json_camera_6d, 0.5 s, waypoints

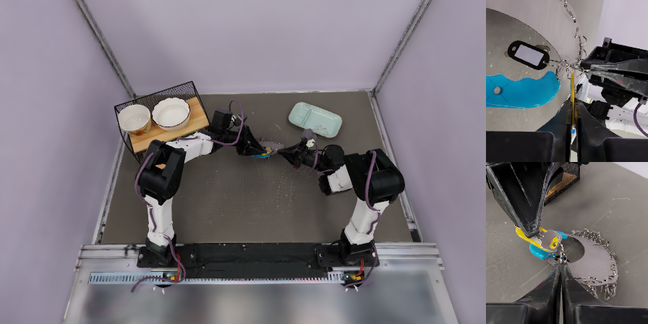R 141 -39 989, -87 -42 25, 49 -74 46, 2. L 73 -43 988, 91 10 41, 40 -52 -76, 4. Camera 960, -3 -49 -87
{"right": {"position": [0.141, -0.039, 0.989], "rotation": [0.013, -0.527, -0.850, 0.493, -0.736, 0.464], "gripper": 0.002}, "left": {"position": [0.073, -0.043, 0.988], "rotation": [-0.137, -0.849, 0.510, 0.400, -0.518, -0.756], "gripper": 0.004}}

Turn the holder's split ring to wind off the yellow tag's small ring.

{"right": {"position": [0.143, -0.050, 0.982], "rotation": [0.005, -0.486, -0.874, 0.506, -0.753, 0.421], "gripper": 0.000}, "left": {"position": [0.094, -0.047, 0.959], "rotation": [-0.440, -0.770, 0.462, 0.347, -0.620, -0.703], "gripper": 0.000}}
